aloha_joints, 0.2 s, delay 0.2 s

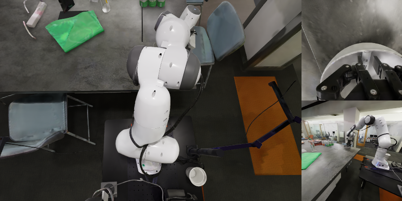R joints -14 29 -7 -105 20 128 -115, 605 -182 36, 2 21 -98, -99 16 1, 28. Camera -14 -14 903, 31 -2 -95, -6 -100 0
[-0.241, 0.500, -0.130, -1.827, 0.355, 2.235, -2.015, 0.32]

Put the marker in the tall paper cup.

[-0.246, 0.499, -0.126, -1.828, 0.356, 2.248, -2.014, 0.00]
